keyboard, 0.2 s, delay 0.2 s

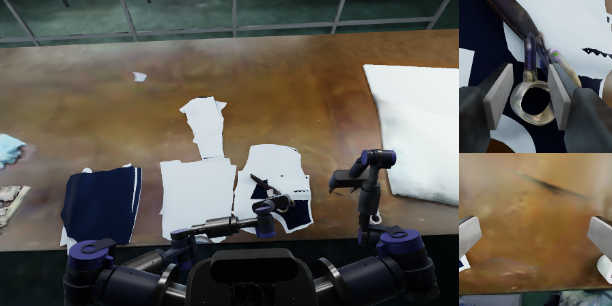R 498 1151 537, 3 100 3, 100 -3 1, 90. L 194 1190 513, 30 81 50, 92 -39 9, 29. Camera 1253, -2 83 55, 100 3 0

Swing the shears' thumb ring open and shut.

L> d3 f14 w10 x7
